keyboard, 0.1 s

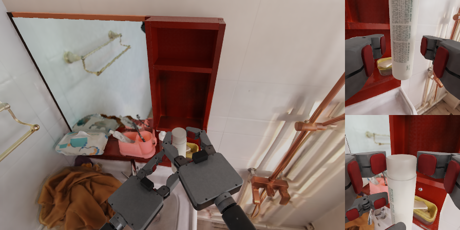R 23 431 434, -39 2 92, 92 2 39, 26. L 10 549 397, 60 1 80, 80 2 -60, 80. Base. Camera 730, 0 63 78, 100 0 0

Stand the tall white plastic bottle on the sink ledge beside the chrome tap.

R> x24 L> d3 w4 x1
